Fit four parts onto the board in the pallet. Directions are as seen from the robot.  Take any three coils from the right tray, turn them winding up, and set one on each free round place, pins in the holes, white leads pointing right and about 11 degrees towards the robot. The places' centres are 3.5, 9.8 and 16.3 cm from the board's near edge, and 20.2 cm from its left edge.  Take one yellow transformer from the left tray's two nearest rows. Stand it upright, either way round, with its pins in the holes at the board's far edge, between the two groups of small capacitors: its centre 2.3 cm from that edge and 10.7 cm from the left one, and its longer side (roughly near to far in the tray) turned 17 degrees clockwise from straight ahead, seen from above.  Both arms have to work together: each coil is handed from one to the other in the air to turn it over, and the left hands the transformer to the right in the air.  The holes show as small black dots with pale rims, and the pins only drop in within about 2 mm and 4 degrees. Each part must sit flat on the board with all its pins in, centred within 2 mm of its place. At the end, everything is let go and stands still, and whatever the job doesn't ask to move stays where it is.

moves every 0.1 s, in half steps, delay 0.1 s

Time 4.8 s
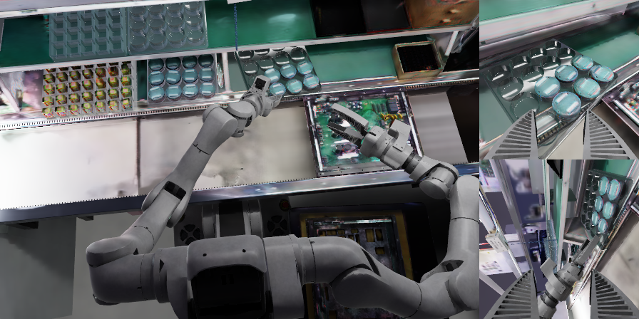C573 R560755362423515562506598482083e606729238 L519798407532571563589500455074e433744296

R507504503496500505500 L519500507500502500500
R504502502496500505500 L516500507e495480519
R501500502497500507500 L511498507e491482520
R501496502499498505500e511480510 L497500514501500502500
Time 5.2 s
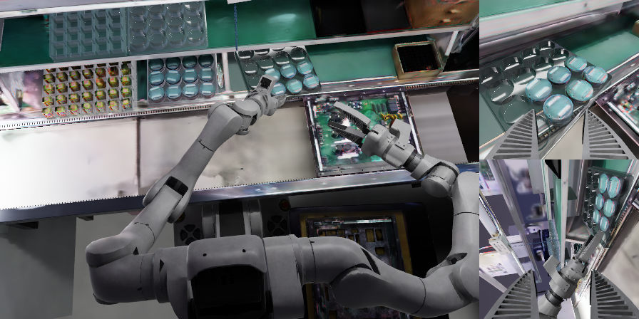C573 R561755363423514562501598480083e608726241 L523798408533571562588499453072e434741299

R502494503499498505500e513476511 L502502511
R503506501495500503500 L509502506
R504506500 L509500504
R504506500 L507498503
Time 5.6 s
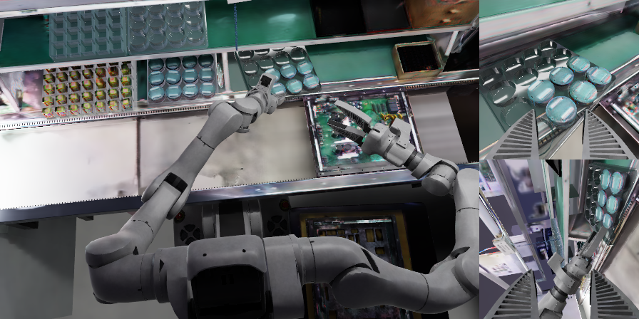C573 R561754363422511561497598479083e610723243 L523799409533571562588500453072e434739301

R503504501e505492504 L504498502e495492508
R503504501e505492504 L504498500
R501504502 L496498505
L498498504
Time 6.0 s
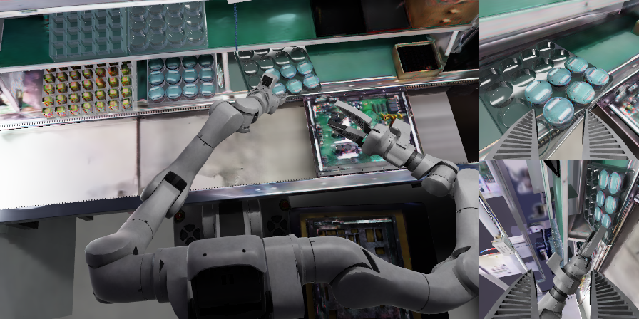C573 R561754363422512561498598478083e610722243 L524799409533571562588500453072e433738302

hold
hold
hold
hold
hold
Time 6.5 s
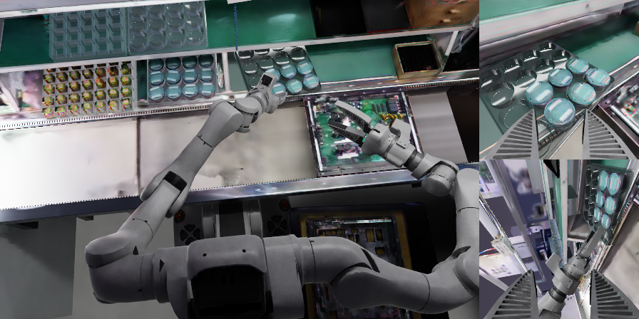C573 R561755363422512561498598478083e610722243 L524799410533571562588500453072e433738302

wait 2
L499504503
L500508504
L503508505
L506508506
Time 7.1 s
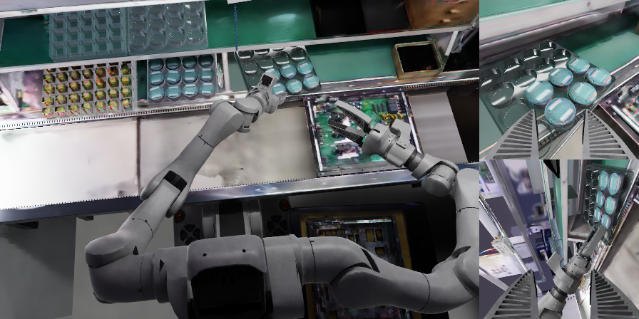C573 R561754363422512561498598478083e610722243 L523800410533571562588500453072e433737302

L506506506
L506504506500502500500e497488511
L506504506e497486511
L499504510
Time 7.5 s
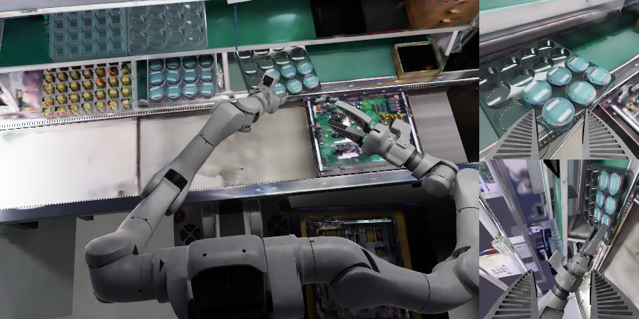C573 R561754363422512561498598478083e610722243 L525801411533571562588500453072e434736304

L502506508
L505506504
L508504505
L509504506
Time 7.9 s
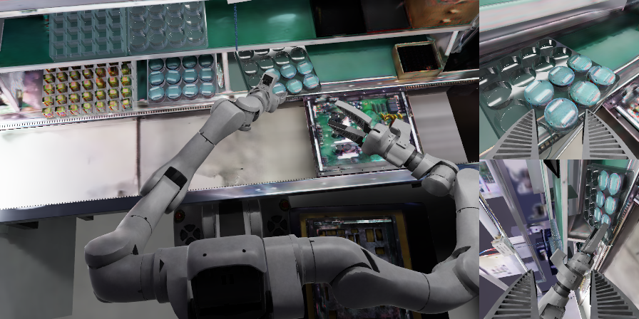C573 R561754363422512561498598478083e610722243 L524803412533571562588500453072e434735305

L509506506
L508504505
L506504506
L508504505
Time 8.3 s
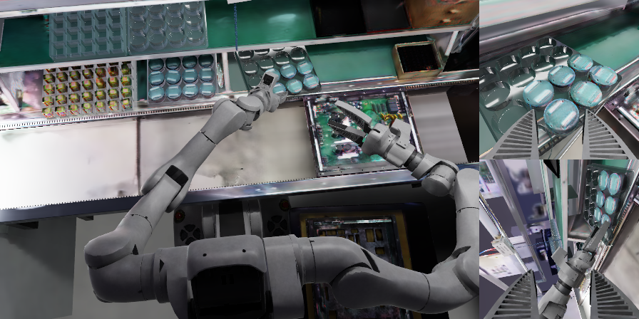C573 R561754363422512561498598478083e610722243 L525805414533571562588500453072e435734306

L509506506
L508504505
L508504505
L508504505
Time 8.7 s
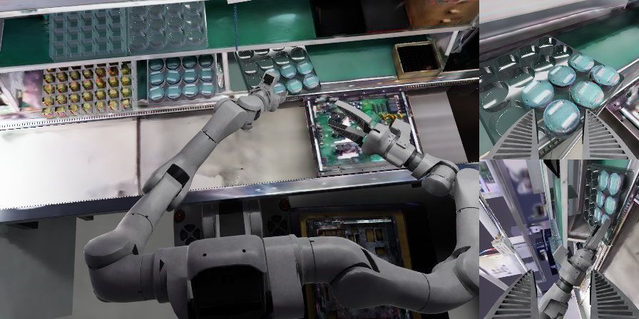C573 R561754363422512561498598478083e610722243 L525806415533571562588500453072e436733306

L508504505
L507504503
L505504501e498490508
L505502501e498490508
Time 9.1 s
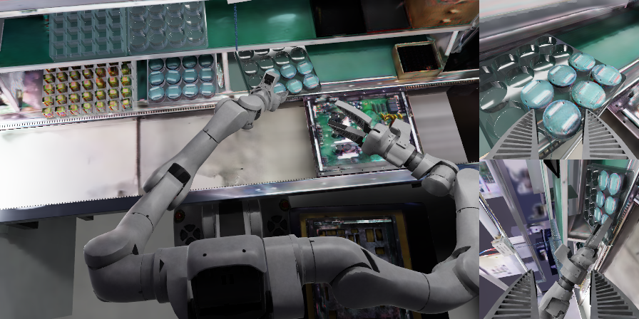C573 R561754363422512561498598478083e610722243 L527807415533571562588500453072e436732307

L498504504
L498506501
L500500500
hold
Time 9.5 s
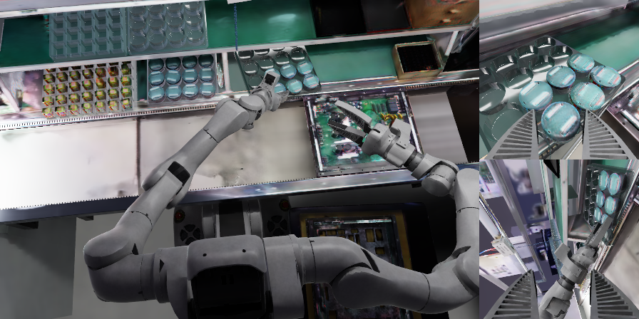C573 R561754363422512561498598478083e610722243 L526807416533571562588500453072e436731308

hold
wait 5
L502500496
L502500496500500500494
L503500498500500500494
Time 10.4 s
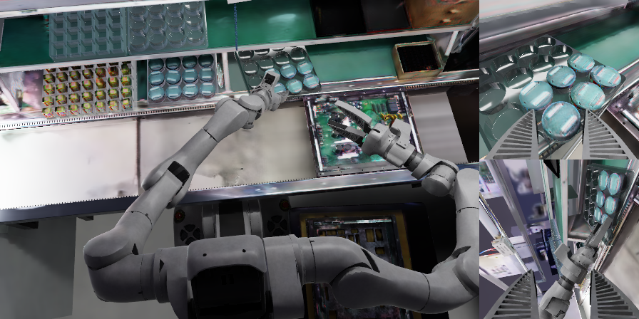C573 R561754363422512561498598478083e610722243 L526807416533571562588500453071e436731308

L502500499500500500488
L500500500500500500488
L500500500500500500488
L500500500500500500488
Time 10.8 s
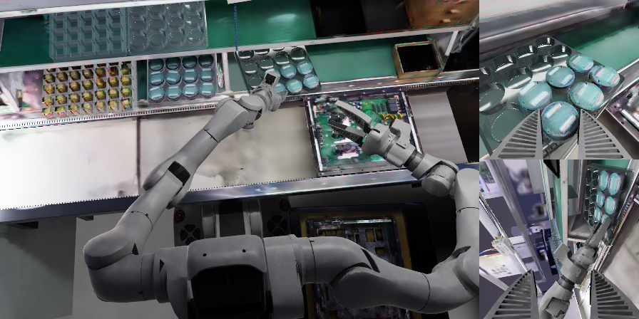C573 R561754363422512561498598478083e610722243 L527807416533571562588500453057e436731308

L500500500500500500494
L500500500500500500494
L500490500500500500494
L500482500500500500504
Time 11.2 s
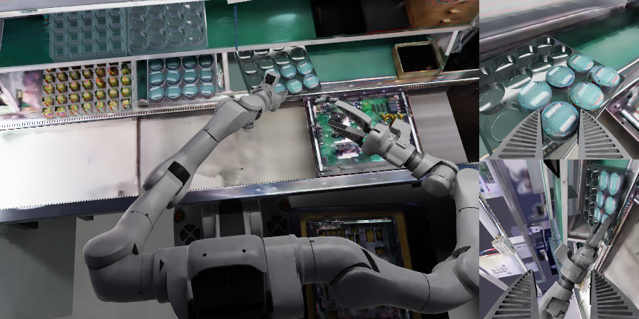C573 R561754363422512561498598478083e610722243 L527807415533572561588500452056e436731308

L498460501
L499442503502498499500
L507436496501500490500
L511438487502502485500
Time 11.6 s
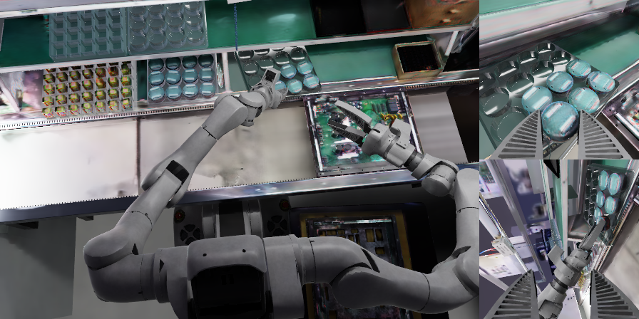C573 R561754363422512561498598478083e610722243 L527799415534571561588499453056e435731307

L511460472502504476500
L513476464499506468500
L517484459498506462500
L517484459498506462500
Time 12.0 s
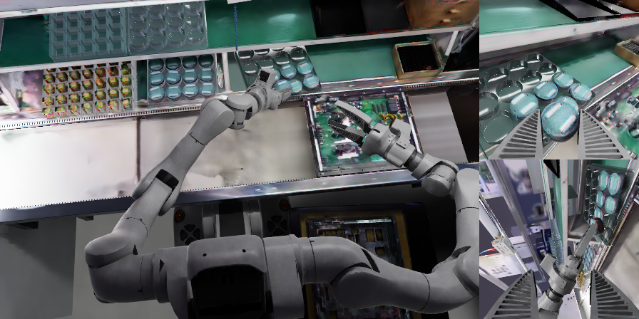C573 R561754363422512561498598478083e610722243 L531791409549564560585482450056e427738302

L518484456500506461500
L517482459498506459500
L515476463498506459500
L514468466498506459500
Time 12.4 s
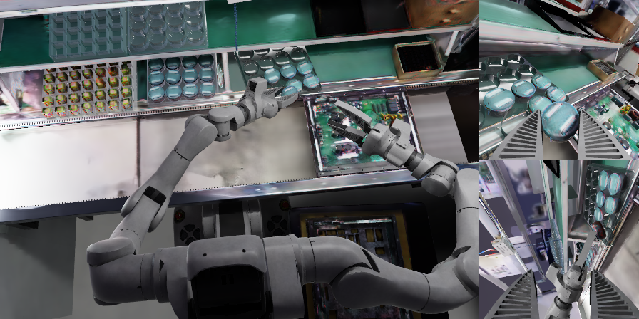C573 R561754363422512561498598478083e610722243 L535788400568548556574459446056e418746292

L513462467500506461500
L514460468500506461500
L512458469498506459500
L512460469497506460500
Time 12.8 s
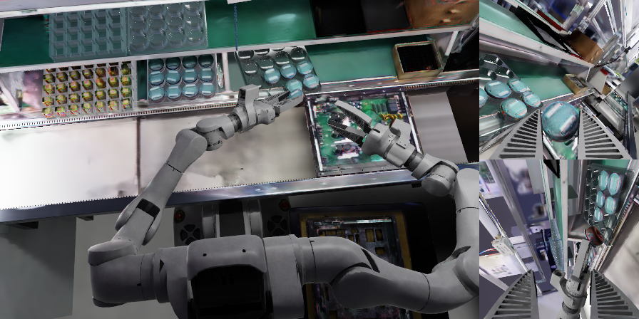C573 R561754363422512561498598478083e610722243 L539780393581528551556440443056e414750284

L511462472497506460500
L513460471498506459500
L513458471498506459500e524520474
L513456471498506459500e530518477
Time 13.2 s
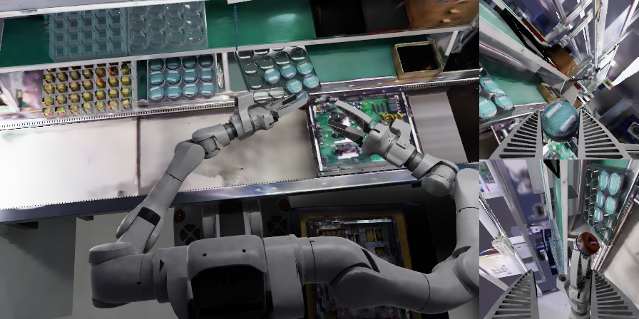C573 R561754363422512561498598478083e610722243 L542773386589505546534426442056e415753279

L516456469498506459500
L516456469498504459500
L513454471498504459500
L515456470498506459500
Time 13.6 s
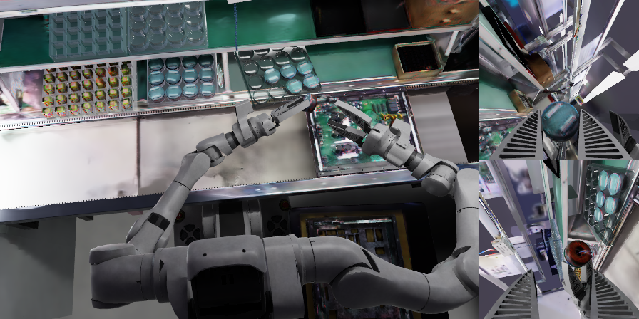C573 R561754363422512561498598478083e610722243 L545765380588480542510419442056e421756276

L514460473499506463500
L513462478499504468500
L508468486500502477500
L506476491502502485500
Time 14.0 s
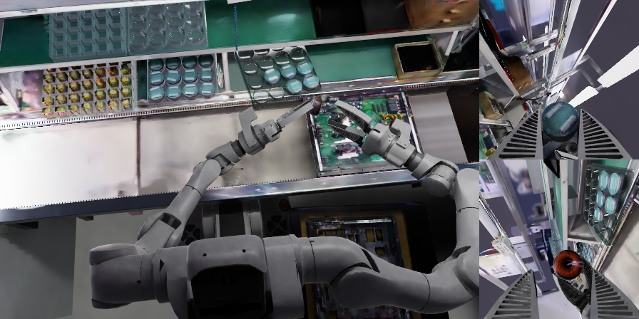C573 R561754363422512561498598478083e610722243 L547759374583461539488418443056e428756277

L502484499502500492500
L501490502
L499492503
L499492503
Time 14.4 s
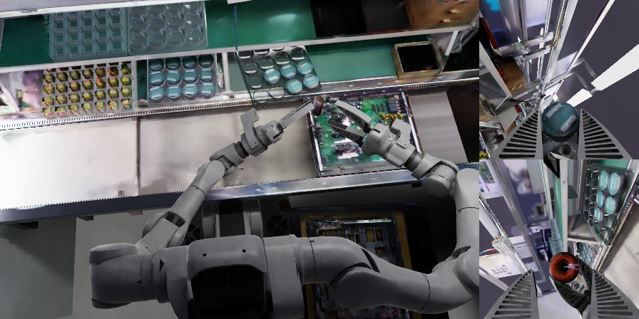C573 R561754363422512561498598478083e610722243 L548757373582457539484419443056e431756278

L498494501
L498494501
L498494501
L500496500
hold
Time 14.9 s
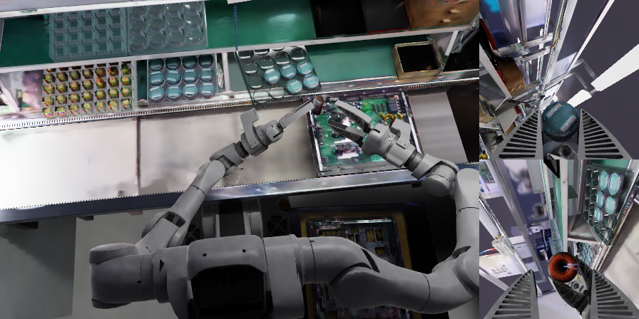C573 R561754363422512561498598478083e610722243 L548757373581456539484419443056e431756278

hold
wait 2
R498500504
R492502507
R483502518
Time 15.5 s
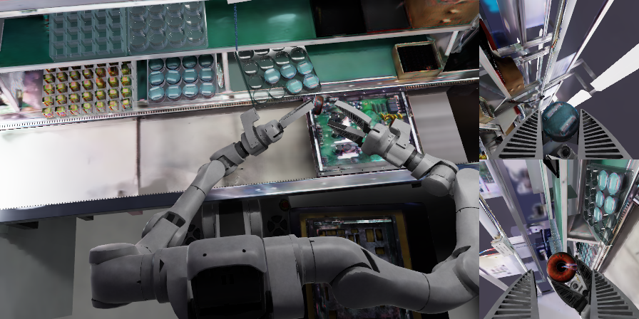C573 R561755364422512561498597478083e610722243 L548756373581456539484420443056e431756278

R475500524
R471500529502498499495
R469500530502498499495
R473496528504498500493
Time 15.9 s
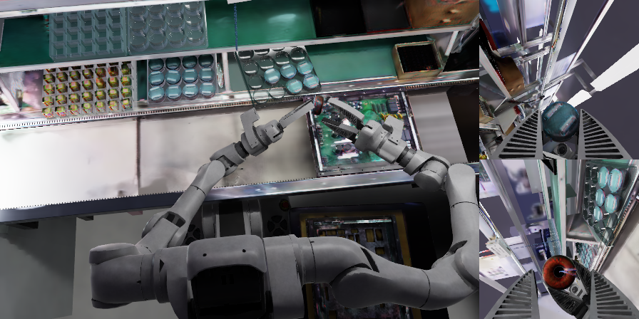C573 R556757368422512561498597477079e610722246 L548756373581456539484420443056e431756278

R478496522
R488494514
R492494510
R496496505500500500494
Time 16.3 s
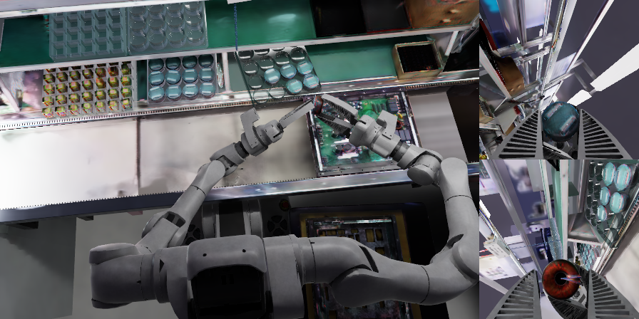C573 R553757371421512561498598479075e610722248 L548756373581456539484420443056e431756278

R497496502500500500494
R498498501500500500488
R499498503500500500488
R501498502500500500488
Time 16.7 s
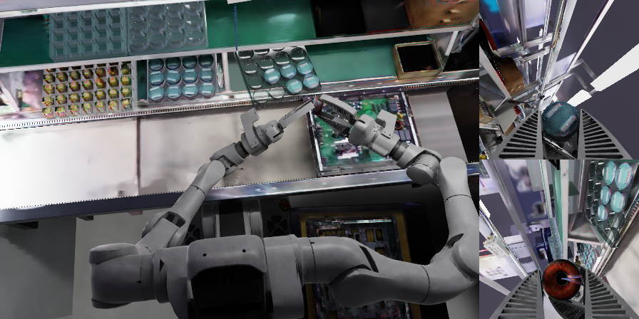C573 R552756371421512560498598479061e611722248 L548756373581456539484420443056e431756278

R501500502500502500488
R501500502500502500494
R501500502500500500494
R501498502500500500494 L500500500500500500521
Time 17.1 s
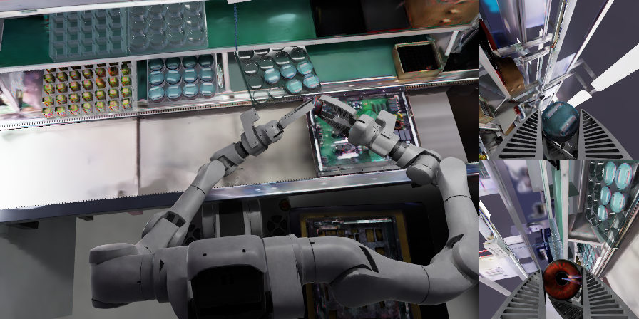C573 R552756371421512561498598479057e610722248 L548756373581456539484420443056e431756278

R500498500500500500504 L500500500500500500521
L500500500500500500514
hold
hold
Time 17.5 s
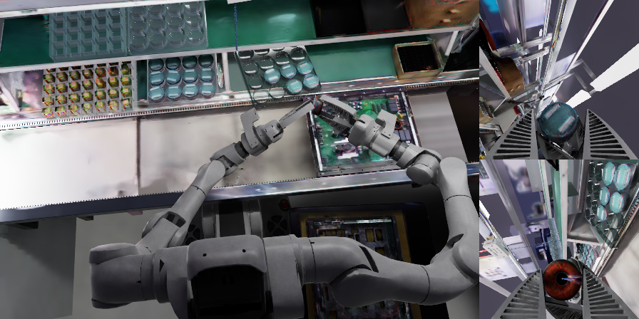C573 R552757371421512561498598478057e611722248 L548756373581456539484420443075e431756278

hold
hold
R508500498501498497500 L497502502500500504500
R517500497502498492500 L492502502501500509500
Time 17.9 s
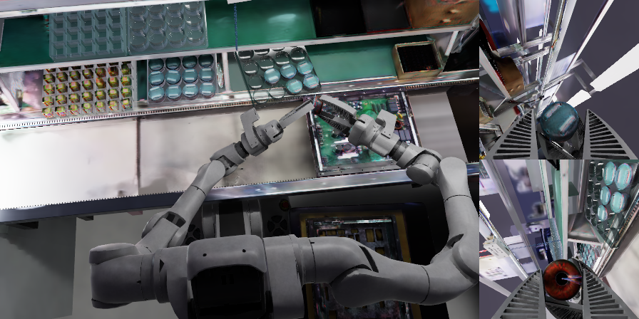C573 R553756371421512561498598478057e611722248 L548756373581456539484420443075e430756278

R533502492501494483500 L484510505500498519500
R543508483501492474500 L479514508499494526500
R553520480501488467500e506486517 L478522513502494534500
R557530475500488465500 L482530516502494538500
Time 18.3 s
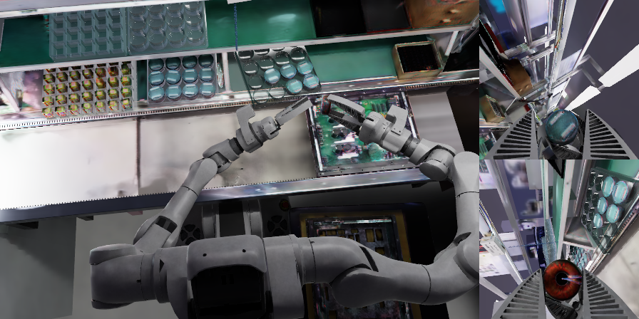C573 R560756370421521558512597481057e612719250 L545756376585467541496419442075e424757274

R556530480502488464500 L486538527502492538500
R551534483502488464500 L493542530502492538500
R546538484503488466500 L494544536502492538500
R546536486503488466500 L495540538504494537500
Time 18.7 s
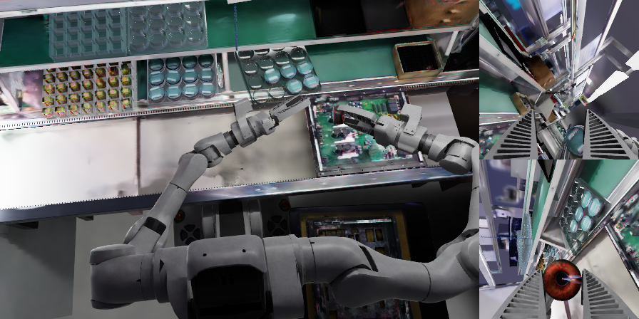C573 R571764366425541552539591484057e613717253 L543763381588489545520422441075e417757273

R546538486503488466500e509474506 L497540537502494538500
R545536485503486463500e508472502 L495540538503492540500
R546548479501486462500 L495540538505492539500
R546548479502488464500 L495540538502494538500
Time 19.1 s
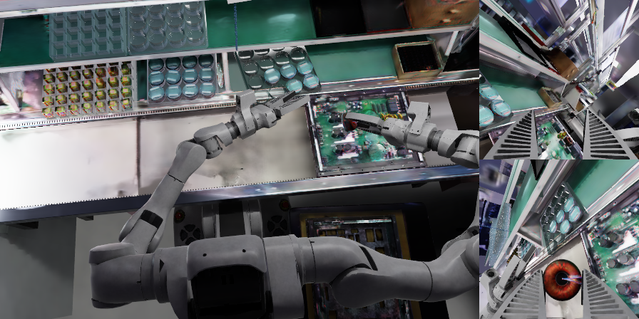C573 R581771364433558547561578491057e614713255 L542771389586511550543431441075e416754278

R545544482502488464500 L496538540502494538500
R546544484503488463500 L498534539504492537500e523486535
R549544484503488463500e505484481 L498534539504492537500e531484535
R550544482502488464500e505482478 L499534538502494538500
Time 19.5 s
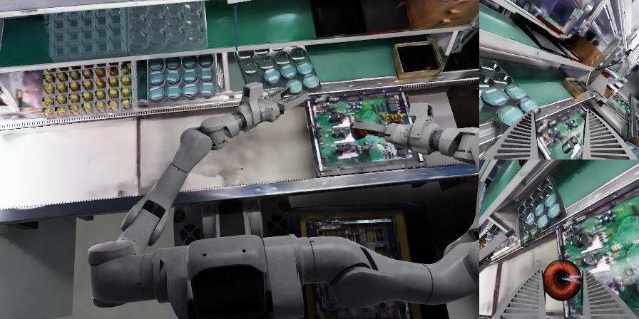C573 R590779361446572544580560498057e614712253 L541779396577532555563446443075e418751285

R549552477501488462500 L498534539502494538500
R550550479501488462500 L495534543504492537500
R550544482503488463500 L495534543504492537500
R551544483503488463500 L494534541504492537500
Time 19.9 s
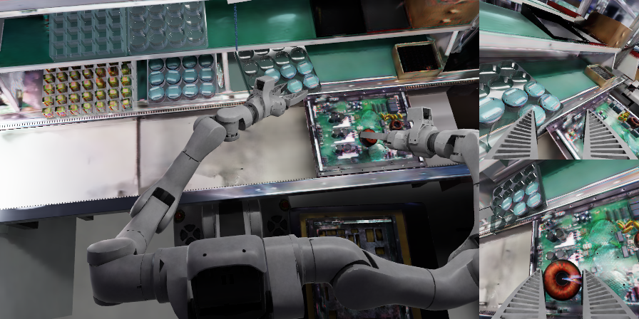C573 R600788357463583541592538507057e615710249 L541787404563550559577466446075e426746293

R547542485503490466500 L498532539503492536500
R540536490503492470500 L499530533503494531500
R533530492502492476500 L499522526501496525500
R525526494500494481500e503490489 L497520523502496520500
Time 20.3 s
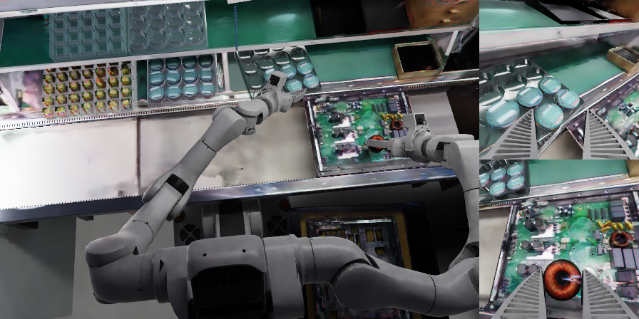C573 R608795355479589541598517514057e614711245 L540794410548561563585485450075e435739301

R521524496500496484500e502490492 L497518518502496515500
R517520497502496487500 L498516515501496513500
R513516499501496490500 L498510515502498511500
R515514498501498490500 L498506513502498508500
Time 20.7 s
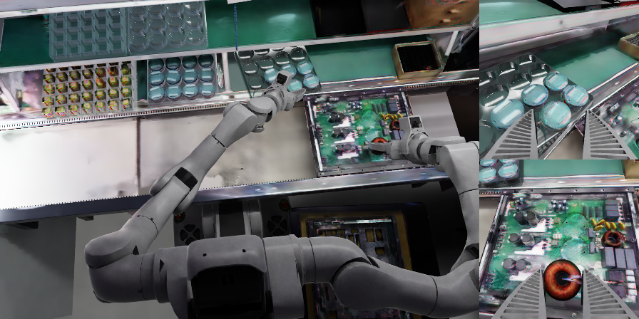C573 R611799354486590541598508517057e615710244 L540798413541565564587494451075e441734305

R512510500499498491500 L496504512501498506500
R509510499500498493500 L496506509501498506500e508480514
R512510500500498493500 L497506511501498506500
R512512500500498493500 L492506514501496506500
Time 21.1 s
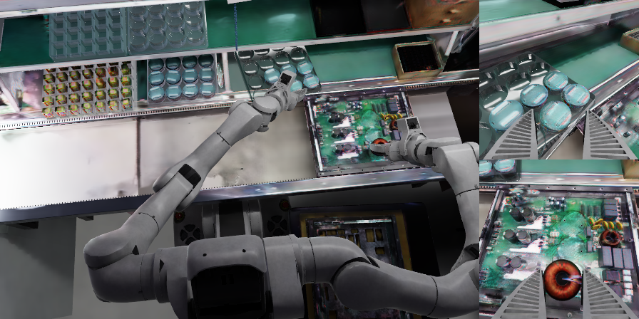C573 R612801354489590541598503518057e615710243 L541799414537567564587498452075e444731307

R512510500500498493500 L495506510501498506500
R510506501 L497502507
R507504500 L495500508
R507504500 L498498504
